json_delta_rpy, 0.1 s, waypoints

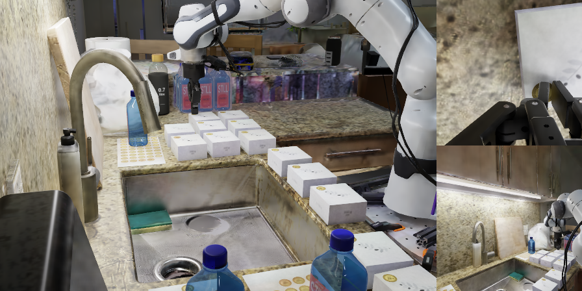R 313 -683 60, -1 2 -100, 20 98 2, 4. Camera 875 772 459, -39 -87 -32, -91 41 0

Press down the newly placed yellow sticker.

{"arm": {"position": {"x": 1.0, "y": -4.0, "z": -5.1}, "rotation": {"roll": -1.6, "pitch": -0.3, "yaw": 0.3}, "grip": 0.06}}
